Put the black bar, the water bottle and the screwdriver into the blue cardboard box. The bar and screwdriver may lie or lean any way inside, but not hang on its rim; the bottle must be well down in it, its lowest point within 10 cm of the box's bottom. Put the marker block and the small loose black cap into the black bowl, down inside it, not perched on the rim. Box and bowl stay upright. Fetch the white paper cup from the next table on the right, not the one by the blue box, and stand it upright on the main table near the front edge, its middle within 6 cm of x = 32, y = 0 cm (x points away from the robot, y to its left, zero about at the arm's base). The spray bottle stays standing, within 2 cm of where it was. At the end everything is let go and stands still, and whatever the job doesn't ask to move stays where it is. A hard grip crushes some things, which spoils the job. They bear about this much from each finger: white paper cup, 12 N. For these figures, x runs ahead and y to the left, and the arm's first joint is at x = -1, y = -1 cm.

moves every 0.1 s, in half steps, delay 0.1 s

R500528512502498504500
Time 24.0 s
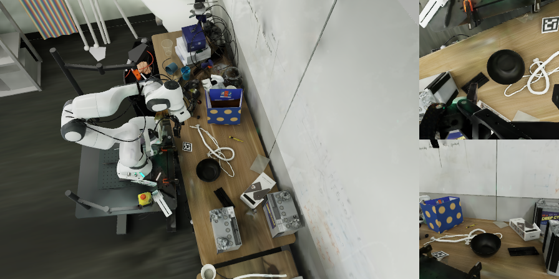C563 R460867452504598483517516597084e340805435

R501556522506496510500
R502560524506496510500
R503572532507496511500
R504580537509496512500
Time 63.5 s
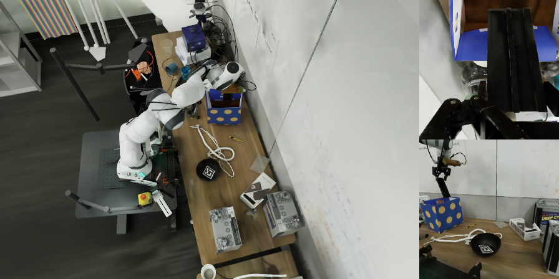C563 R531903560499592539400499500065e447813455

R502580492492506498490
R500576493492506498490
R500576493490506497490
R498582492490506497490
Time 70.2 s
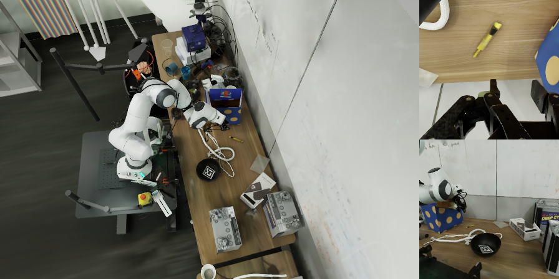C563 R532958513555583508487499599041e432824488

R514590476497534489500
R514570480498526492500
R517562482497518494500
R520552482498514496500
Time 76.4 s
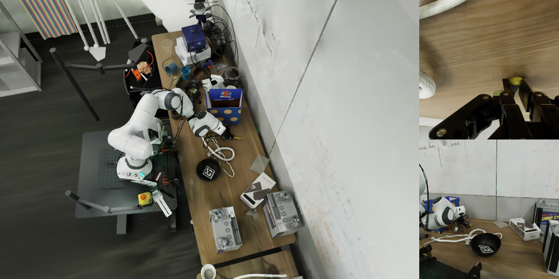C563 R541993509561579494510500600013e433864504

hold
hold
hold
hold
hold
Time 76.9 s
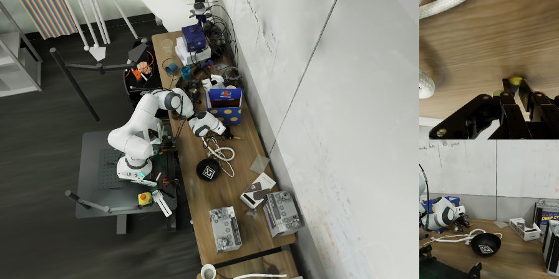C563 R541993510561579494510500600013e433863504

R498466499
R497432498
R494384499500486507490
R488344500500474516490
R483322497500464523490
R482356492503472523490
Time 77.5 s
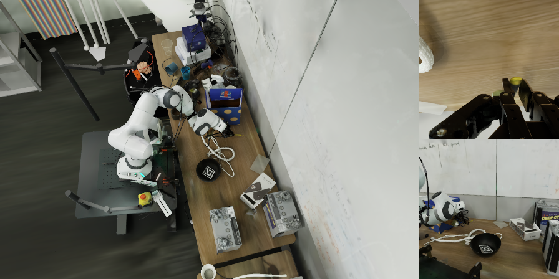C563 R542983511561579497502502600013e434854501

R473354491501466526490
R465354496499460530490
R460344502496452530490
R461328503495448532490
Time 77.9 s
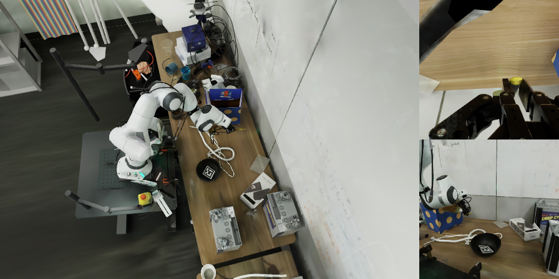C563 R541965511552585506486501599013e440831487

R469362498497460521490
R470358496495458520490
R465364501492454521490
R464356509489448524490
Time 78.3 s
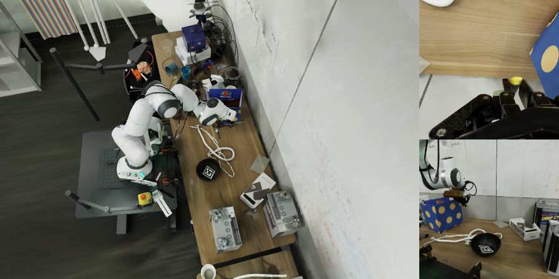C563 R539946513539591513467500594013e439813469

R471346518489446524490
R479340525488446521490
R480358546486444520490
R482380563486444520490
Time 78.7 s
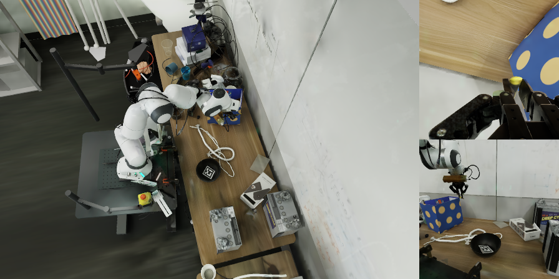C563 R535927516524596515445501584013e434804458

R483414573485444519490
R489438575483444518490
R498458568481444517490
R506472566481446517490
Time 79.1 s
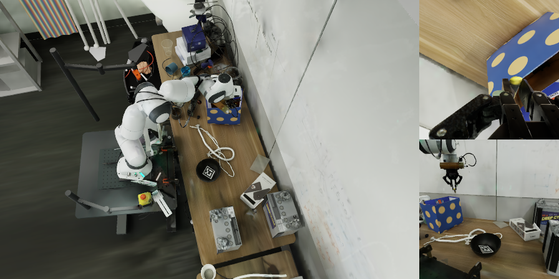C563 R530914526511599510426501567013e432803458

R509482565479446516490
R510486566479444516490
R509488568479444513490
R509490568479444513490
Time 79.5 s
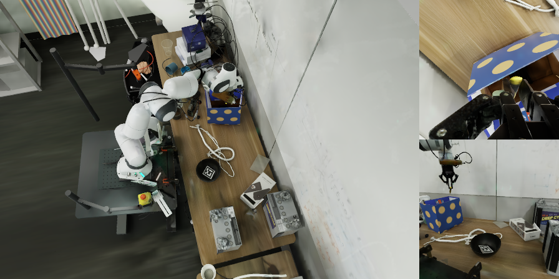C563 R528913533501600500411502546013e437809463

R509496568478444510490
R509502568478444510490
R510526563479450509490
R510550559482454508490
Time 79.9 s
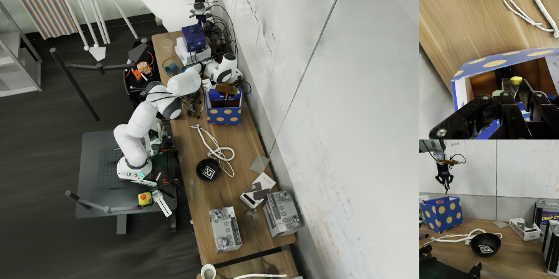C563 R527915541499599486402502522013e442818472

R512550546487464506490
R513560533493476505490
R514564520497484505490
R514568512500490504490
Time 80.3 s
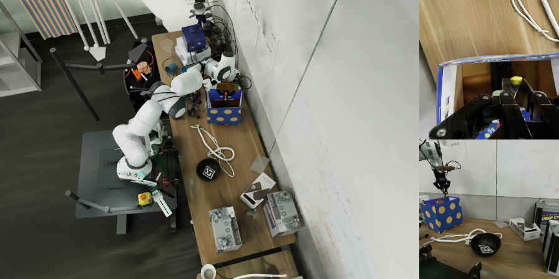C563 R526926546500597477400501508013e445828479

R514548512503492502490
R515552513506492501490
R515558513506492501490
R515568511504494500490
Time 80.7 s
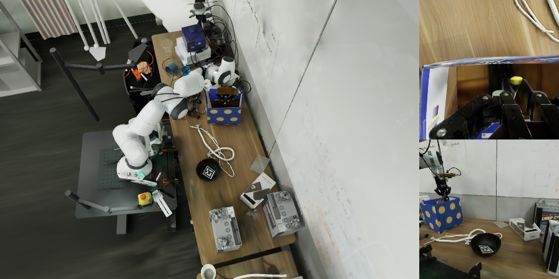C563 R526937546498597476400500506013e448834481

R516578509504494500490
R517582507504496500490
R516576509505496499490
R517572510505496499490
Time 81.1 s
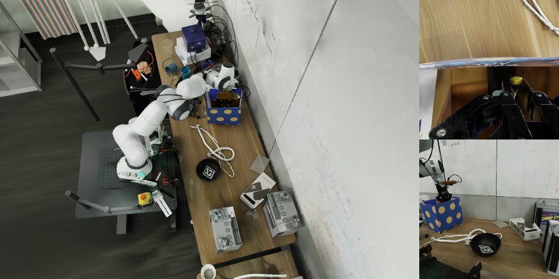C563 R526951546498597475400499505013e450840483

R517564510
R519554511
R519542511
R521530512
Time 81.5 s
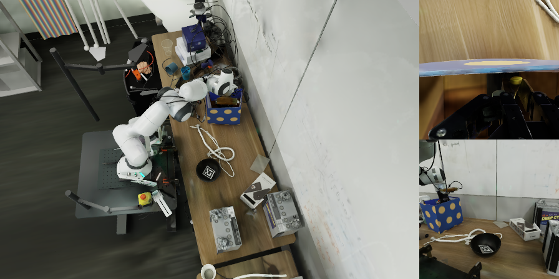C563 R525964545498597475400499504013e451846484

R521522512
R521514512
R520510514
R518506513
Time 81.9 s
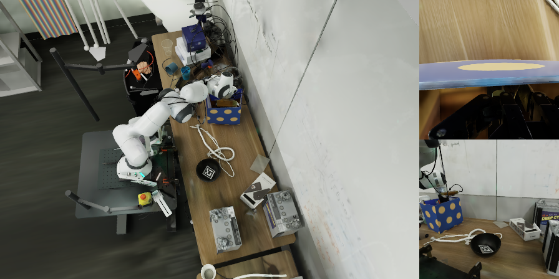C563 R526969545498597475400499504013e452850485

R518506513
R519506511
R519506511
R519500511504500498514
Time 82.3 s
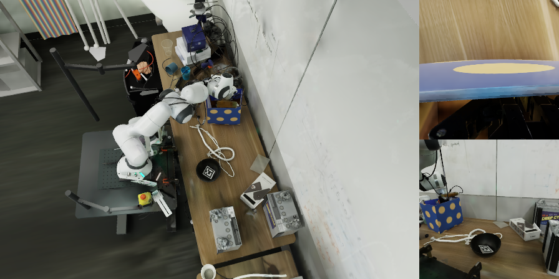C563 R526972545498597475400499504013e453852485

R519494511504500498513
R518490513504500498513
R518488513504500498505
R516486512
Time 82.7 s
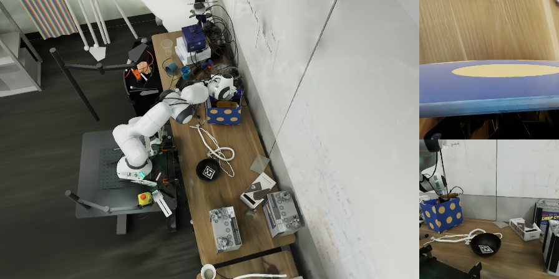C563 R526973545498597476400499504026e453853485

R513488510
R508494507
hold
hold
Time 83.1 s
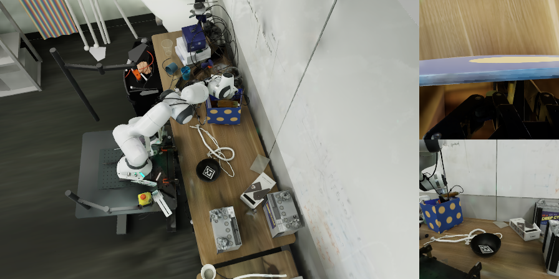C563 R528972546500597477400501504026e453853485

hold
hold
hold
hold
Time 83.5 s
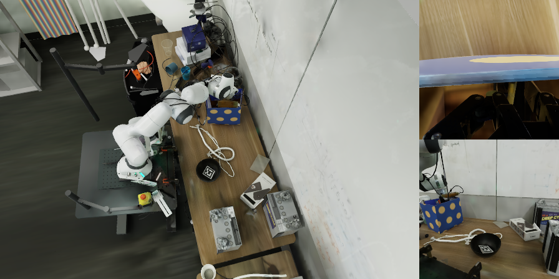C563 R528972546500597477400501504026e453854485

R498496499
R498498499
R497498498
R497498498
R497498498
hold
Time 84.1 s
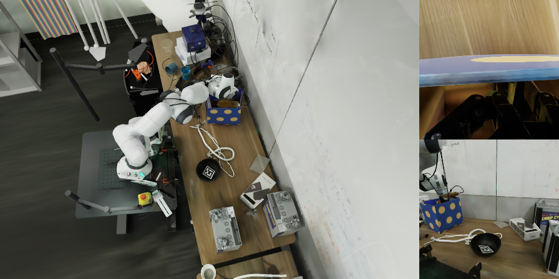C563 R528972546499597477400500504026e453854485

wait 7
R499466502
R499436502
R498392503
R497360505
R492342502
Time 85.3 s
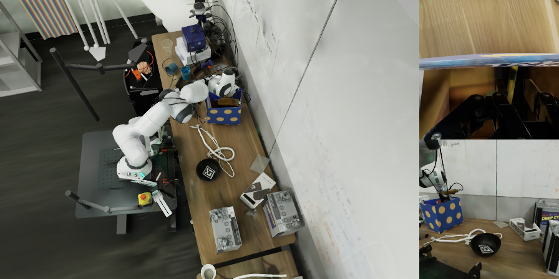C563 R529964547500597477400501504026e452850485

R486338501503500502500
R469348501508500502500
R454356499512498503500
R430394497521498503500
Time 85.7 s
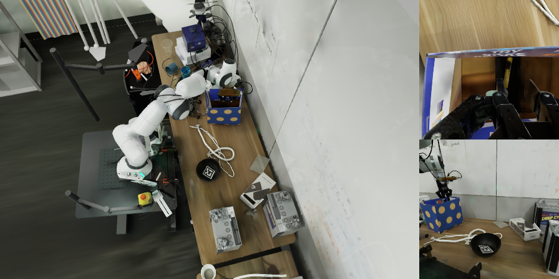C563 R529936550501598480400501504026e448835481

R412424493526498503500
R399448490530500501500
R421472484523500500500
R415476483517500498500
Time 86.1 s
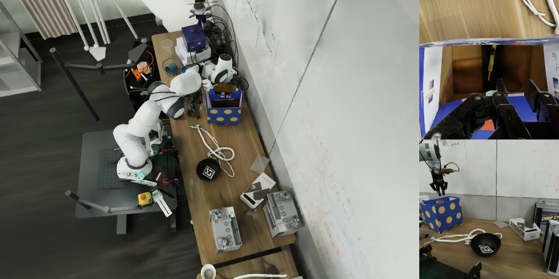C563 R520926551499599490400499504026e443822475

R410476485515502497500
R401472491515502497500
R419476492514504496500
R418476494509508496530
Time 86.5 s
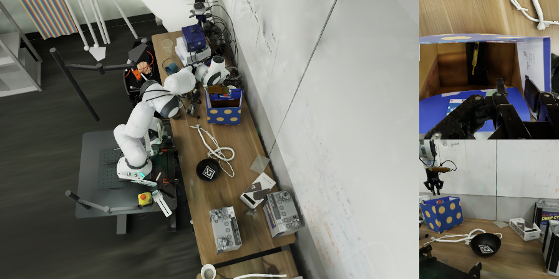C563 R508923551498600496400498503026e437812470

R415480499506512497530
R405480505505516496527
R427486506505512496517
R424490516503518495508
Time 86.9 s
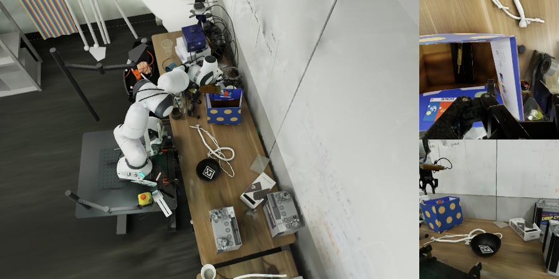C563 R497920551498600498400498507051e430805466

R423494525503522495500
R413496535505528496500
R429498531505522496500
R430498533506524494500
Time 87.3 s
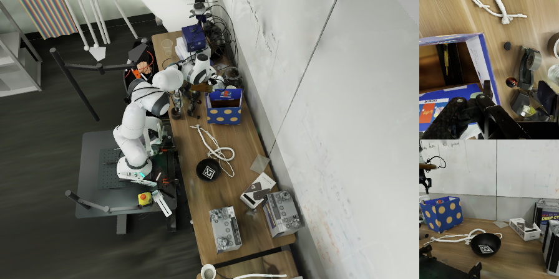C563 R485920554498600498401498516055e426803466

R430500538504528493500
R421502544503532495500
R435500536503524495500
R435502541505526496500
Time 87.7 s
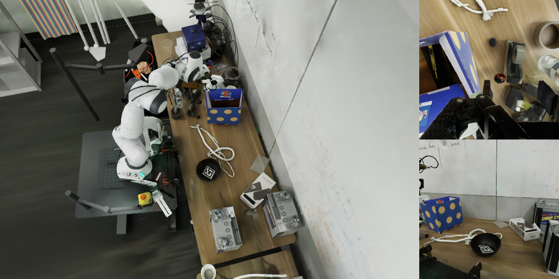C563 R475920559498600498404498528055e422801467

R434504543506530494500
R426506547503534495500
R440504539503526495500
R438506543503526495500
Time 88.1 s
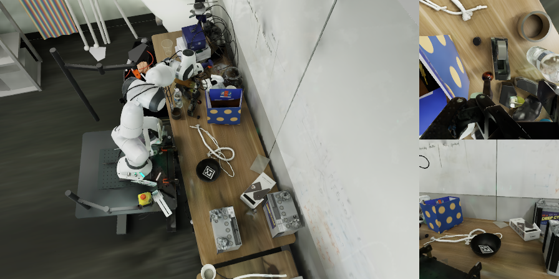C563 R465921564498600498409499541055e420801469

R438510547503530495500
R429516554503534495500
R445516547503526495500
R443522550503526495500
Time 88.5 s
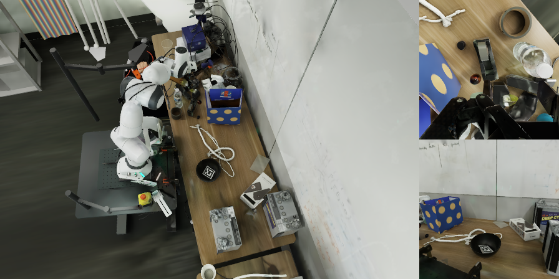C563 R454922570497600498415499553055e417801471

R445524551504528493500
R445526556504528493500
R450524554504526493500
R464530546503520495500
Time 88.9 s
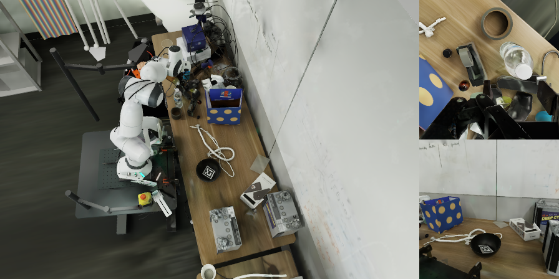C563 R445924575498600498423499564055e416802474

R481534540503514495500
R493538535503510495500
R500536532505508496500
R501532531505508496500
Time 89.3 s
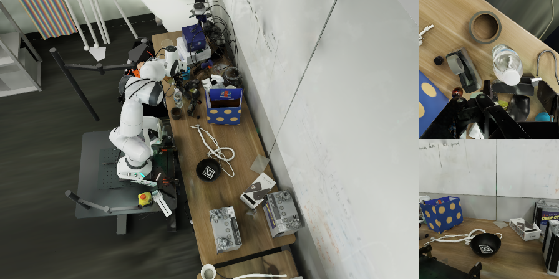C563 R439929577498600498428500569055e415804477

R501526531503506495500
R499524530504506493500
R499522530504506493500
R497522529504506493500
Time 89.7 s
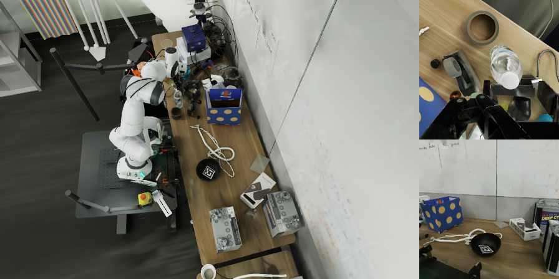C563 R439932578498600498429500571055e416806479

R501518526503504495500
R504514525503502495500
R507508525505502496500
R507506525505502496500
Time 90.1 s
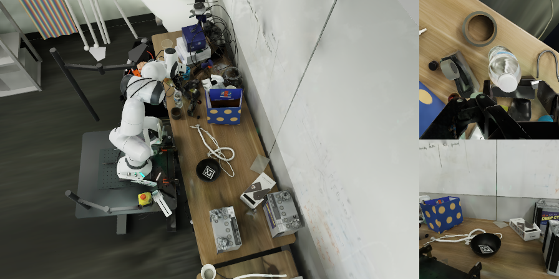C563 R438933578498600498430500571055e416806480

R507506525505502496500
R505506524505502496500
R504506521
R501506514
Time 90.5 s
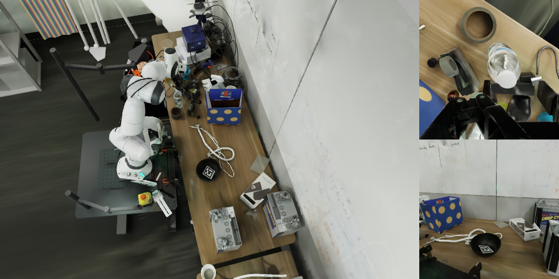C563 R439934580499600499430500572055e417807480

R498502508
R498500503
hold
hold
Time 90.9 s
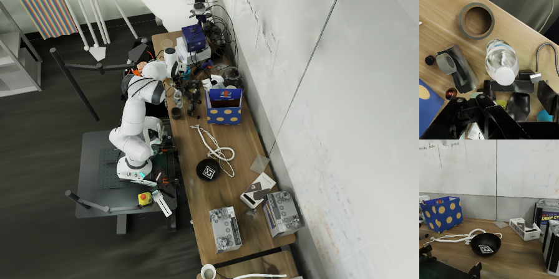C563 R439934582500600500431500572055e417808481

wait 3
R500498496
R500498496
R500498496
R500498496
R500498496
R500498496
R500498496
R500498496
hold
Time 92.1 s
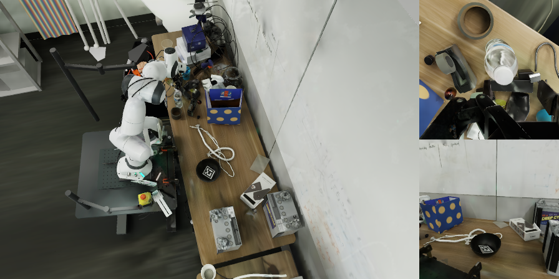C563 R439934582499600500431499572055e417808481

hold
R502522497
R505540496
R506546497
R509554501
R510552503
R509548505
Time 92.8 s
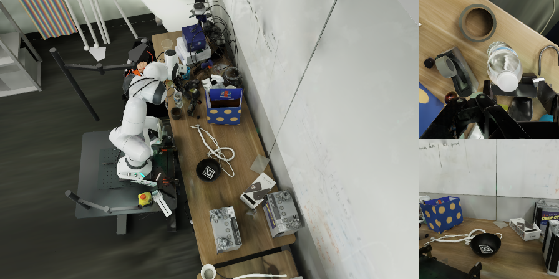C563 R439939580499600499430500572055e418809482

R509542505
R508534507
R508530507
R509530508
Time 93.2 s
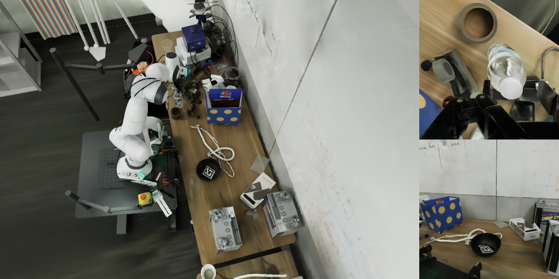C563 R439944580499600499430500572055e420811484

R509530508
R508530507
R508524507
R507520508
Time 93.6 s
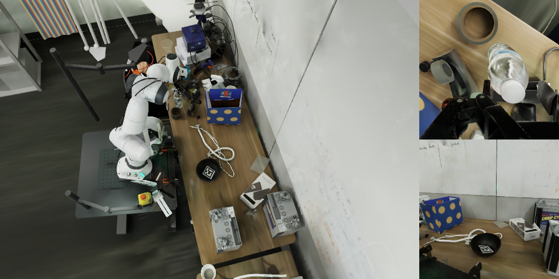C563 R439946580499600499430499572055e421812485

R507514508
R508512509
R508512509502500497460
R508512509502500497460
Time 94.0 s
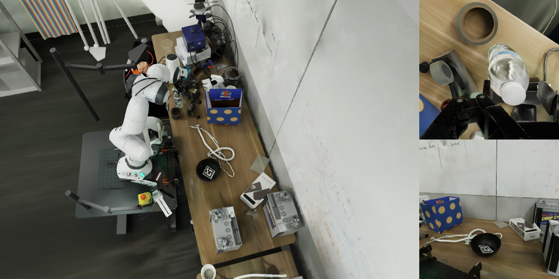C563 R439947580499600500430499572054e421813485

R505512507499500497460
R501510505499500497460
R500504507501500498467
R500504504500500500469
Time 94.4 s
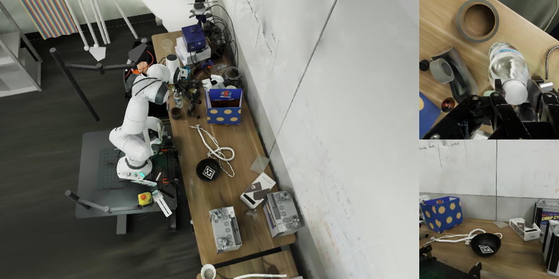C563 R440948581500600500430500572030e421813486

R502504504500500500469
R501504503500500500469
hold
hold
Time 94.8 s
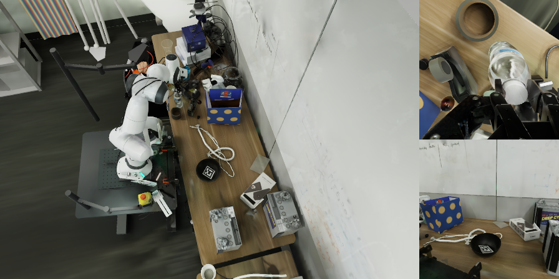C563 R440948581500600500430500572030e420813486

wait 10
R501470498
R501438498499502502490
R513394494499516502490
R524354486497528501490
R545332487498540503490
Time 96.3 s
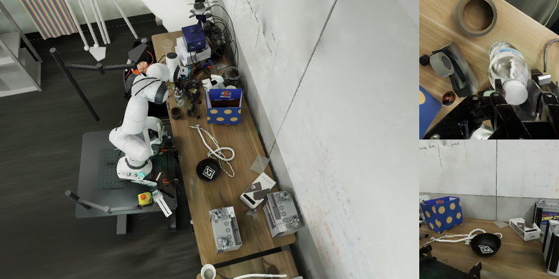C563 R442943583501600501433500574030e420812485

R535366483498532503490
R546374485498536503490
R555382493497542505490
R569374501497550505490
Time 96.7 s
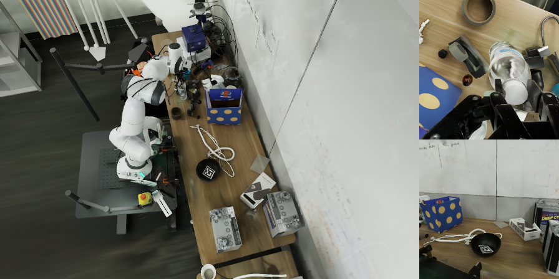C563 R450924584502600501447500585030e417807480

R581364512499552506490
R585358517499554506490
R583362516500554507490
R582370518500554507490
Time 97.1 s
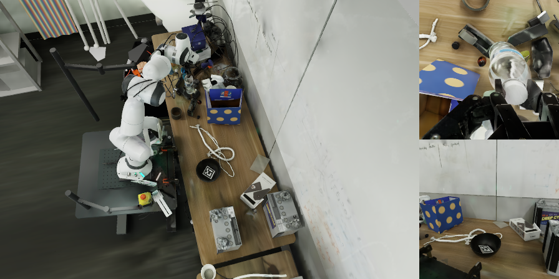C563 R464906586504600500472501596030e418806479

R581386512499554509490
R581400508501554510490
R578414497501554510490
R578424485501554510490
